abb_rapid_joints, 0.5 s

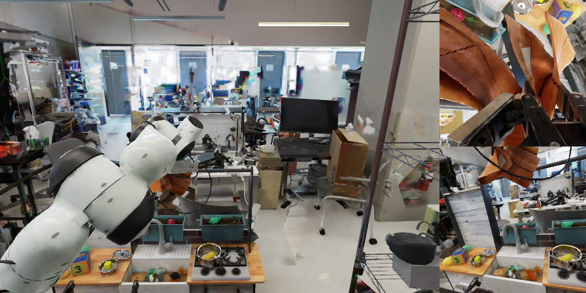R joints -107 45 95 -108 -6 118 -54, 578 -179 672, 36 55 -75, -68 71 20, 29. Camera -423 -478 1099, 96 2 -28, 3 -100 0
MoveAbsJ [-107.4,44.8,95.2,-108.1,-6.2,118.2,-54.2], vmax, fine, tool0;
g_MoveTo 29.0;

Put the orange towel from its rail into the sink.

MoveAbsJ [-104.9,37.6,90.8,-115.3,-10.0,126.3,-49.4], vmax, fine, tool0;
g_MoveTo 0.1;
